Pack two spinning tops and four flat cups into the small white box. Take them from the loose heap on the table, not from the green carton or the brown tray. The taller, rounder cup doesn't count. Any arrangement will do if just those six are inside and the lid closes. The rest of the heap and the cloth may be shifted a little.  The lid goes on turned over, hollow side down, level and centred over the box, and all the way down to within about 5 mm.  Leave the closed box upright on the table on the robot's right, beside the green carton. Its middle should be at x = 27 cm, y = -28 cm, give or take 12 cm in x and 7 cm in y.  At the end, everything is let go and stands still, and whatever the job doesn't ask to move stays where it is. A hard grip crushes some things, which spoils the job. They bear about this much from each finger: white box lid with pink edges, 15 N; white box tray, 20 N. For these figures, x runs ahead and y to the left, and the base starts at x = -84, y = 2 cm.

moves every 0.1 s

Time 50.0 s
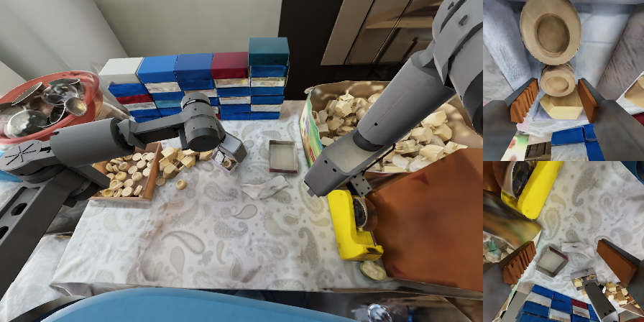C560 R541587284500600499416499446068 L486629331515597520420500560042 E507560

hold
hold
hold
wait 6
L500490500
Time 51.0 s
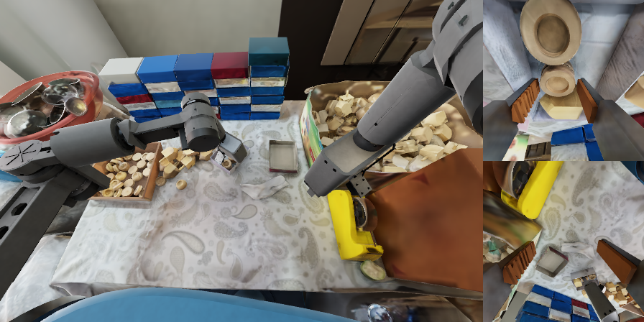C560 R541587284500600499416499446068 L486628331515597520420500560041 E507560

L500479500
L487470500498480500507
L473465500496460501507
L467473501496454501500
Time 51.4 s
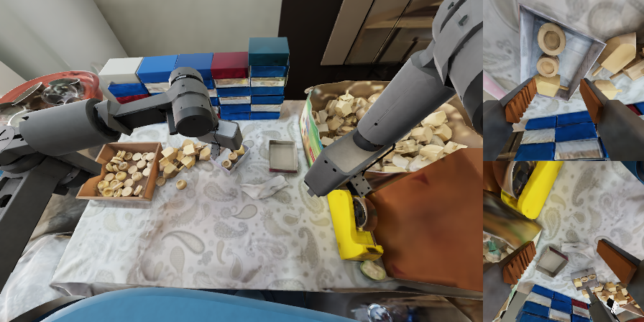C560 R542587284500600499416499446068 L479616331507598521403502523047 E507560

L465484499496450501500
L464492499495448500500
L464497499495447499500
R494510507502484499460 L464499499496448499500
